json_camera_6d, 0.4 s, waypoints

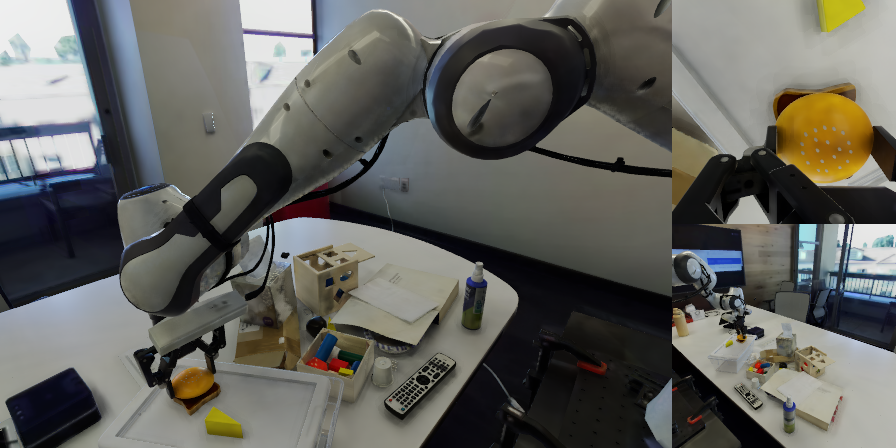R -249 272 640, 5 93 36, -71 29 -64, 69. Camera 629, -3 -93 -37
{"arm": {"position": [-0.249, 0.272, 0.640], "rotation": [0.701, 0.222, -0.677, -0.711, 0.290, -0.641], "gripper": 0.069}}

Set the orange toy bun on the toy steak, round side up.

{"arm": {"position": [-0.255, 0.281, 0.646], "rotation": [0.708, 0.241, -0.664, -0.706, 0.282, -0.650], "gripper": 0.030}}
